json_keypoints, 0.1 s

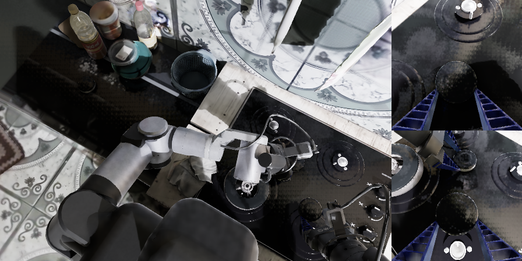R 307 -282 75, 46 45 -76, 70 -71 0, 62. L 437 -166 20, 41 -49 -77, -77 -63 -1, 62. Camera 115 3 959, 27 15 -95, 50 -87 0
{"right": {"points": [251.4, -336.7, 166.3, 278.5, -253.2, 74.8, 335.6, -311.5, 74.9]}, "left": {"points": [388.1, -106.9, 111.9, 405.9, -192.2, 19.8, 469.0, -140.4, 20.3]}}

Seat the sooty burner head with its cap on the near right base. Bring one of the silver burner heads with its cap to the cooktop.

{"right": {"points": [251.5, -336.6, 166.4, 283.5, -258.2, 74.9, 330.7, -306.4, 75.0]}, "left": {"points": [388.2, -106.8, 111.9, 410.1, -188.6, 19.8, 464.9, -143.7, 20.2]}}
